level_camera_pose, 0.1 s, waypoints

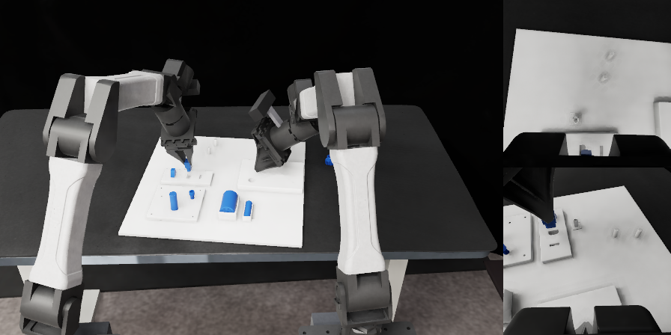R 17 744 1011, -75 62 24, 31 2 95, 0. L -151 718 1003, 16 87 46, 99 -12 -10, 10. Camera 776, 0 59 81, 100 0 0
R504686503425562524531502595000 L462679501516587546599488490010

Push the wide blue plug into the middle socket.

R504688502427564524532501595000 L462682500518589543598485490000
